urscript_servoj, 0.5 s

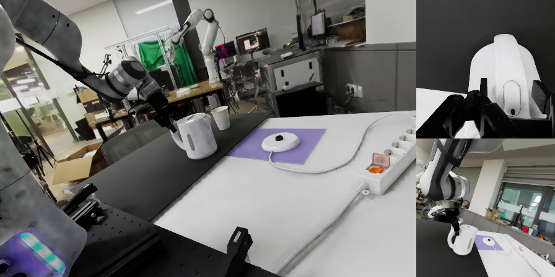R joints 63 55 -37 -93 10 129 111, 578 274 139, 5 -42 -91, 99 14 -1, 57. Camera 15 -420 379, 67 65 -35, 59 -76 -28
servoj([1.1069, 0.9666, -0.6373, -1.6278, 0.1824, 2.2546, 1.9391])
rq_move(90)

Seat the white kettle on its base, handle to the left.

servoj([1.1011, 0.9574, -0.6290, -1.6333, 0.1686, 2.2595, 1.9437])
rq_move(254)
